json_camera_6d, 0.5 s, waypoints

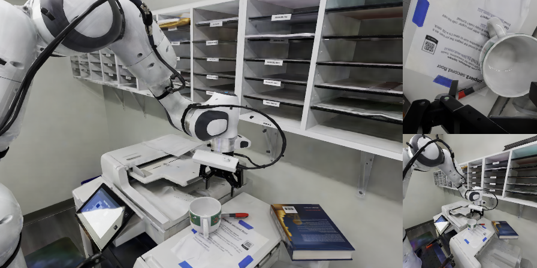R 63 201 836, -3 94 35, -90 -18 39, 88. Camera 632, -1 -94 -33
{"arm": {"position": [0.063, 0.201, 0.836], "rotation": [-0.431, 0.305, -0.849, -0.902, -0.176, 0.395], "gripper": 0.088}}

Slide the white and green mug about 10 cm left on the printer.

{"arm": {"position": [0.064, 0.203, 0.837], "rotation": [-0.433, 0.302, -0.849, -0.901, -0.178, 0.396], "gripper": 0.088}}
